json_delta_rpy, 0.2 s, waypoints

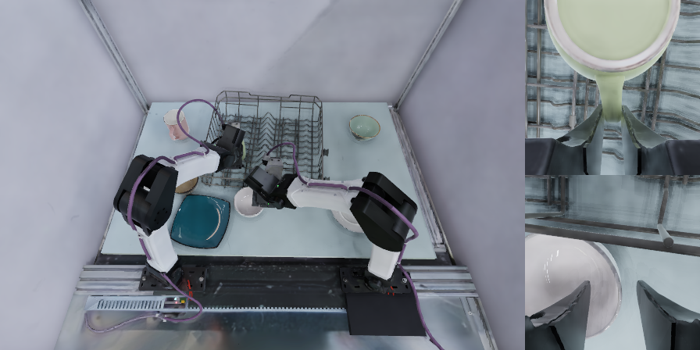R 256 29 51, 53 18 -83, 2 -98 -20, 42. L 404 139 60, 63 0 -77, 2 -100 1, 13. Camera -119 12 855, 51 2 -86, 1 -100 -2

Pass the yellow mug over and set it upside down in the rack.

{"right": {"position": {"x": -1.6, "y": -1.5, "z": -1.9}, "rotation": {"roll": -0.3, "pitch": 0.1, "yaw": -0.1}}, "left": {"position": {"x": -3.4, "y": 0.7, "z": -3.9}, "rotation": {"roll": 0.2, "pitch": 1.1, "yaw": -0.3}, "grip": 0.00}}
